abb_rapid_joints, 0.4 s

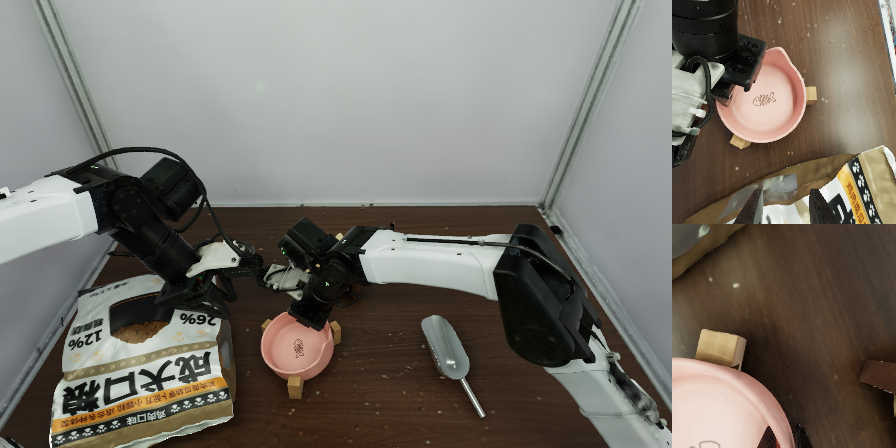R joints 56 137 115 -40 1 -15, 328 72 58, 28 36 -89, 92 -37 14, 13. L joints -30 87 76 -63 27 64, 239 175 192, -2 -52 -85, -99 12 -4, 28. Camera -161 9 669, 78 0 -63, -1 -100 0
T_ROB_R: MoveAbsJ [55.8,137.2,114.9,-40.3,1.1,-14.5], vmax, fine, tool0;
T_ROB_R: g_MoveTo 13.3;
T_ROB_L: MoveAbsJ [-29.7,87.2,75.9,-63.3,27.4,63.9], vmax, fine, tool0;
T_ROB_L: g_MoveTo 28.3;

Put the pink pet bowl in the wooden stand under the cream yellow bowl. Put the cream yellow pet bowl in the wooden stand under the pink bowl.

T_ROB_R: MoveAbsJ [53.3,135.0,103.4,-24.4,-10.4,-10.6], vmax, fine, tool0;
T_ROB_R: g_MoveTo 0.0;
